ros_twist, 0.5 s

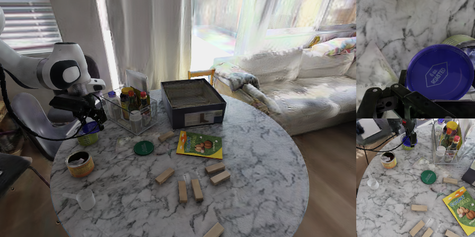R 568 159 78, -2 -6 -100, -25 97 -6, 88. Camera 235 -503 592, 67 46 -58, 57 -82 1

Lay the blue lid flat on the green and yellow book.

twist: {linear: {x: 0.101, y: -0.210, z: -0.019}, angular: {x: 0.03, y: -0.02, z: 0.01}}
gripper: {position: 0.072}
